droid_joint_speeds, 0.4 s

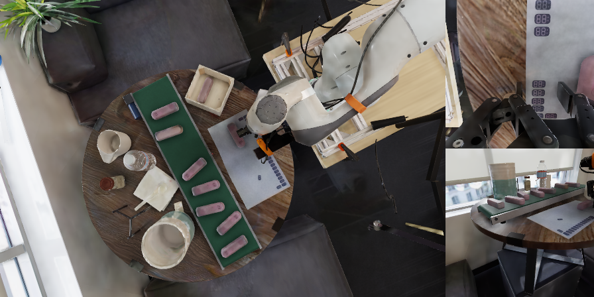R joints 0 -33 4 -157 0 123 92, 346 14 23, -1 -3 -100, 100 3 -1, 45. Camera 510 96 963, -3 -7 -100, -89 45 0

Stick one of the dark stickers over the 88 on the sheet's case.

[0.00, 0.00, 0.00, 0.00, 0.01, 0.00, -0.01, 0.48]
